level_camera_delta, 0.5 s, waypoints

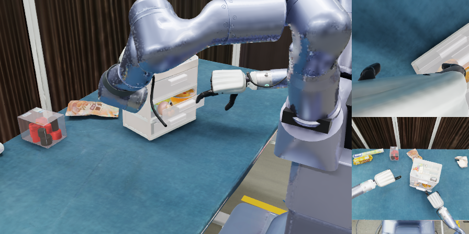R 120 613 1203, -39 91 16, -91 -35 -23, 98, tips -6 71 137, -11 153 138, -22 84 85, -38 77 76, -54 79 68. L -100 455 996, -10 91 39, 20 -37 91, 97, tips -5 69 138, 3 151 141, 18 82 84, 32 76 70, 49 80 63. Camera 700, 0 48 88, 100 0 0

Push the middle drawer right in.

R472500528500500500505t500501499i500499500 L500500500501501501506t500500500i500500500
